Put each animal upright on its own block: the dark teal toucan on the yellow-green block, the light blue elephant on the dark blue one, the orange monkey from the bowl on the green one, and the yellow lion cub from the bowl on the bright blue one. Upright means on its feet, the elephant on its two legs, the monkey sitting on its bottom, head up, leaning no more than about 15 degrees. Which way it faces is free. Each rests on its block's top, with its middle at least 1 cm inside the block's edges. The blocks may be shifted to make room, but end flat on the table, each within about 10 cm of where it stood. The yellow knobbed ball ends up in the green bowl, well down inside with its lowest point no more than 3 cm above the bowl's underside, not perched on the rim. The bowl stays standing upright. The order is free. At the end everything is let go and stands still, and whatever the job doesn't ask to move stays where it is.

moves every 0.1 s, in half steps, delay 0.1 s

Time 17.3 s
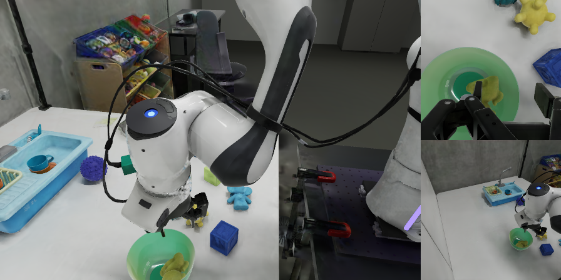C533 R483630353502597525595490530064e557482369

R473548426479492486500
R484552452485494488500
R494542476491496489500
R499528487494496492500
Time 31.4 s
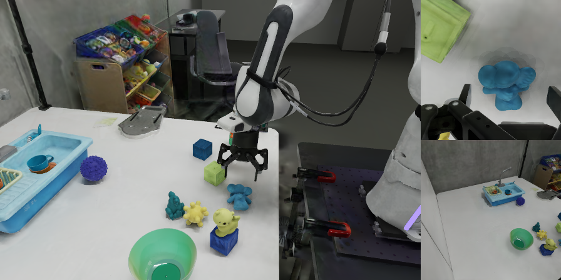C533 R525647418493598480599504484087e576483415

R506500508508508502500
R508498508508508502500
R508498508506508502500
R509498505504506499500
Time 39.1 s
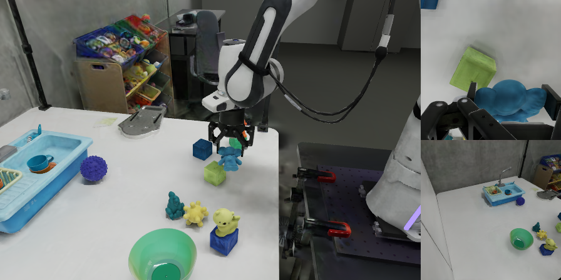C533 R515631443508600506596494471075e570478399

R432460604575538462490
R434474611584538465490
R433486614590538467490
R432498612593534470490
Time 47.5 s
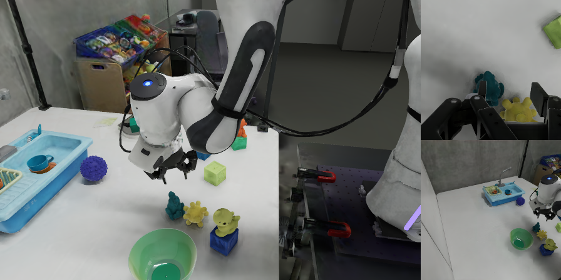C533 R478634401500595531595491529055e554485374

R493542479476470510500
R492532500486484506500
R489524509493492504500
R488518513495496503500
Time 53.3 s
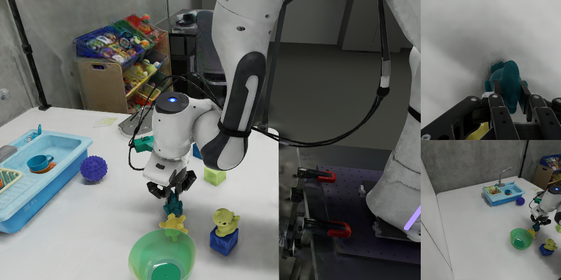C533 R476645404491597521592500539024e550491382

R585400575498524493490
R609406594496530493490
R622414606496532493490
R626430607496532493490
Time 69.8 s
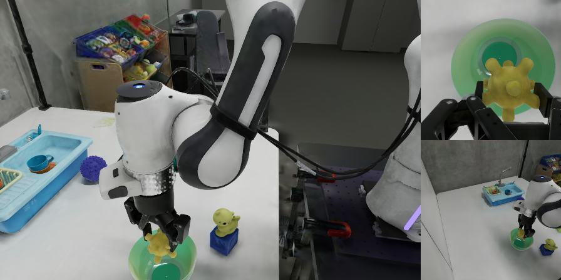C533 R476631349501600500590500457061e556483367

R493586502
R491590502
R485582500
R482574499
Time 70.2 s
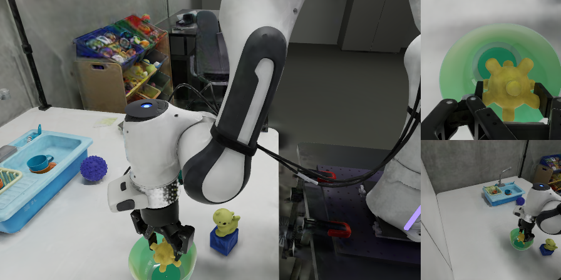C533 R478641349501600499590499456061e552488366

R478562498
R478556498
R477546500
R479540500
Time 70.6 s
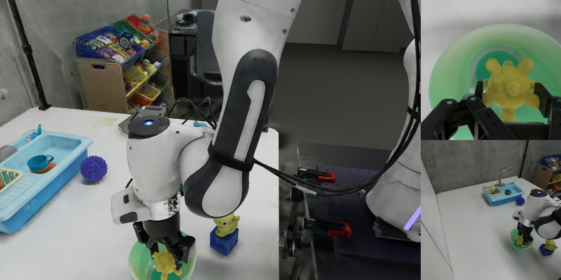C533 R478648349501600499590498456061e548492366

R481532501
R481524501
R484520500
R484518500
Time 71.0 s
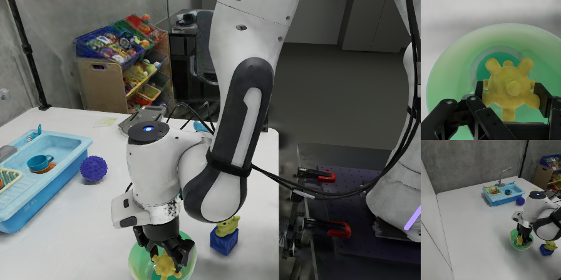C533 R478649349501600499590499456061e547494366

R485518500504498501517
R485518500504498501517
R487518501502498501517
R490514499502498501511
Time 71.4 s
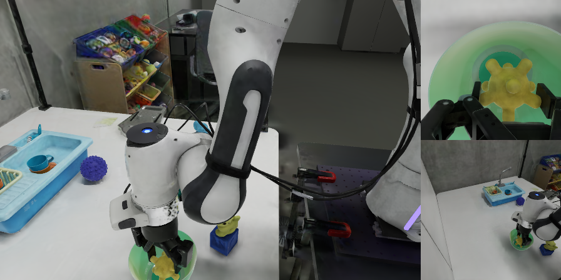C533 R476650349501600500590499457075e546495365

R494508500
R498502501
hold
hold
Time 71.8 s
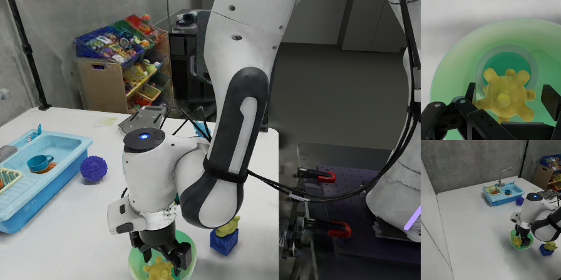C533 R475652349500600500591500457078e545496365

R502496501
R502496501
R502496501
R502496501
R502496501
R502496501
R502496501
R502496501
R502496501
R502496501
R502496501
R504498501
R504498501
R504500501
R504500499
R504500501
R504500501
R504498501
hold
R502484501
R500472500
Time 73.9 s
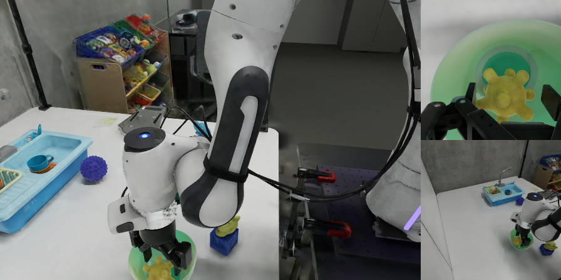C533 R475651349500600501591500458078e546495365

R500448500
R502428499
R506402500
R511386499
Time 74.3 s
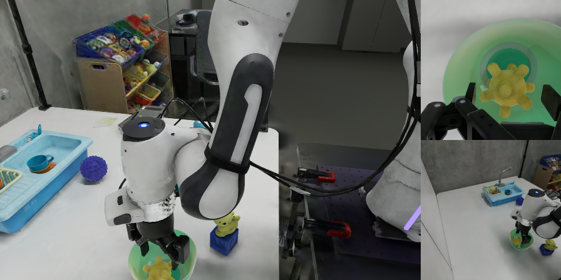C533 R474643349499600501591502458078e550490366

R514386495497502495510
R516392496497502495510
R516414496495502495508
R516436496495502495500
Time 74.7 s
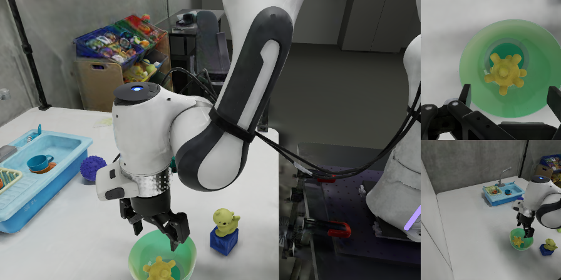C533 R474627350498600503591503458088e557482366

R514464494493502494500
R510484492493500494500
R508496492493500496500
R507500491493500496500
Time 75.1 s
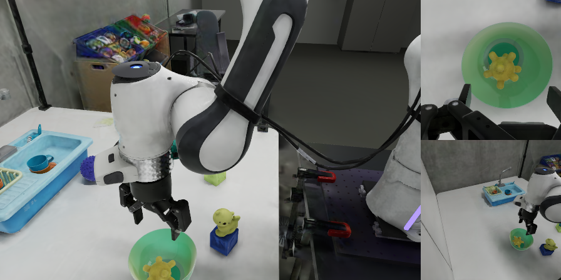C533 R475622350499600503590502457088e561478367

R505500491493500496500
R503498490495500496500
R500498494
hold
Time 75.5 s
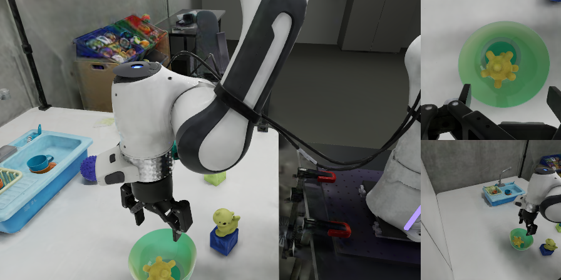C533 R476622349500600501590500457088e561478367

hold
R496498499
R496498499
R496500499
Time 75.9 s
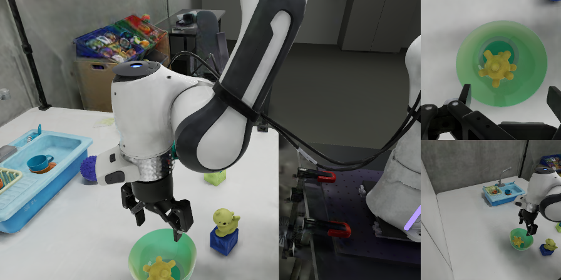C533 R476622349501600500590500457088e561478368

hold
hold
hold
hold
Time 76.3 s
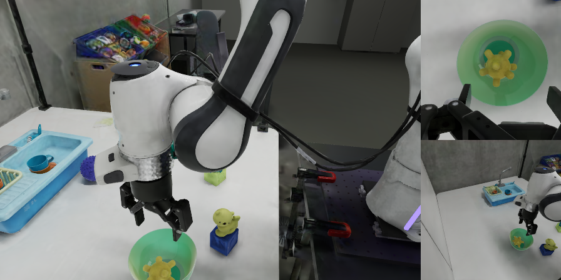C533 R476622349501600500590500457088e561478368

hold
hold
hold
hold
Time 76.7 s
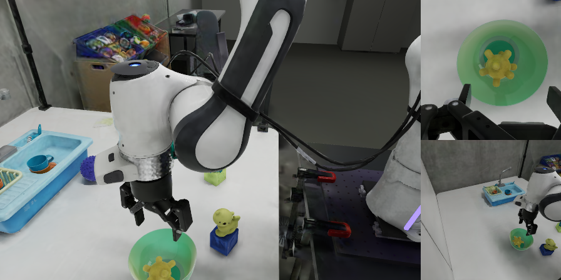C533 R476622349501600500590500457088e561478368

hold
hold
hold
hold
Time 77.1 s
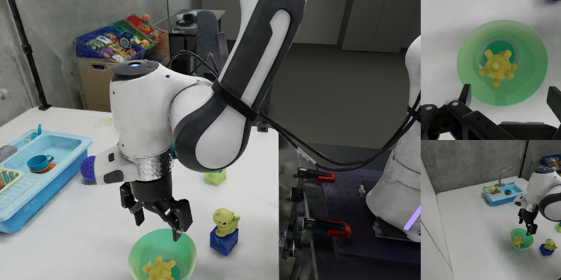C533 R476622349501600500590500457088e561478368

done
